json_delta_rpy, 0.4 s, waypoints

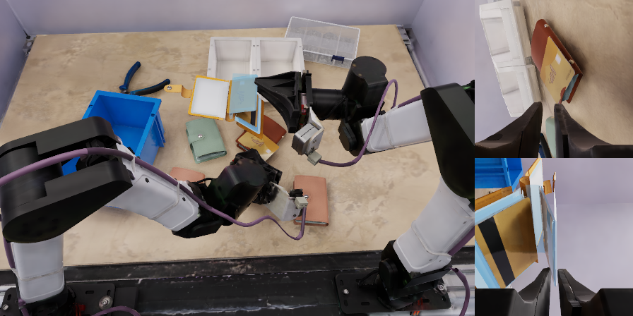R 349 -79 201, 11 99 -1, 1 0 100, 7. L 278 -67 59, 73 -52 -44, -41 17 -89, 11. Camera -119 -15 702, 53 -2 -85, -4 -100 0

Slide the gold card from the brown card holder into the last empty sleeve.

{"right": {"position": {"x": -0.1, "y": 0.0, "z": -0.1}, "rotation": {"roll": 0.0, "pitch": 0.0, "yaw": 0.1}, "grip": 0.03}, "left": {"position": {"x": -11.2, "y": -12.7, "z": -17.9}, "rotation": {"roll": -2.7, "pitch": 0.5, "yaw": 5.8}, "grip": 0.24}}
